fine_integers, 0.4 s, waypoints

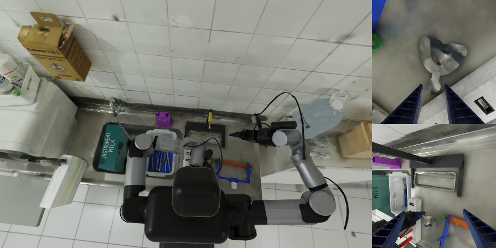R 371 -269 353, 33 53 -78, 1 -83 -56, 92. L 260 -70 166, -2 -10 -99, -68 73 -6, 37. Camera 53 12 1326, 37 0 -93, 2 -100 1
37121,-26946,35260,-25170,1202,-4279,9221,26031,-7023,16625,11299,-28651,1277,3725

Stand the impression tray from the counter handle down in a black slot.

37199,-26897,35214,-25172,1218,-4265,9236,26031,-7023,16225,11350,-28757,1170,3813
